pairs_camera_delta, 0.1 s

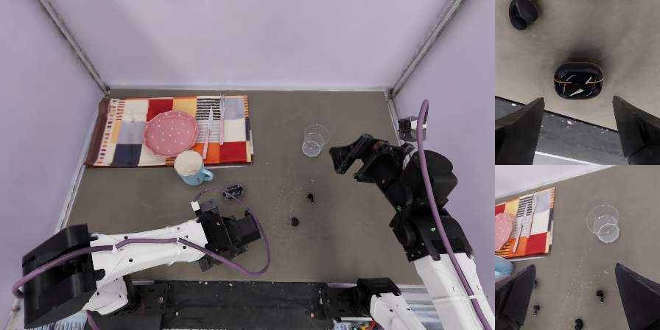R 243 -30 612, -21 -68 70, 92 11 38, 89. L -67 249 727, -9 27 96, 91 -38 19, 78. Camera 801, 0 -45 -89

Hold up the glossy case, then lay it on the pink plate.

R: position x=+0 y=+0 z=+0 | L: position x=-3 y=+3 z=+15 rotation rx=+0.3 ry=+0.4 rz=+0.5 grip=-1
